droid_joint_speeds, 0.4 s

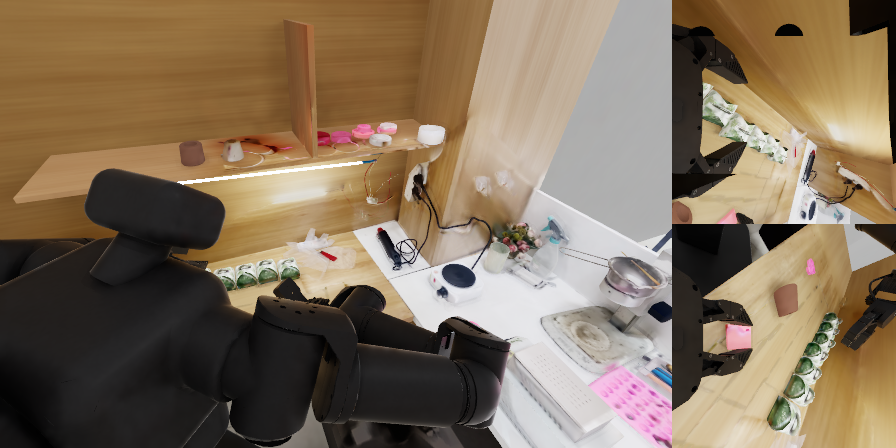R joints -55 -57 91 -127 -46 28 12, 298 21 21, 6 72 -69, 100 -8 0, 47. L joints 29 16 37 -150 14 64 -38, 372 333 117, 77 -24 -59, -27 -96 3, 108. Camera -157 -373 799, 74 33 -58, 41 -91 0

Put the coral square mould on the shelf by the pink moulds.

[-0.14, -0.08, -0.11, -0.21, -0.20, 0.18, -0.01, 0.97, 0.00, 0.00, 0.00, 0.00, 0.00, 0.00, 0.00, 0.00]
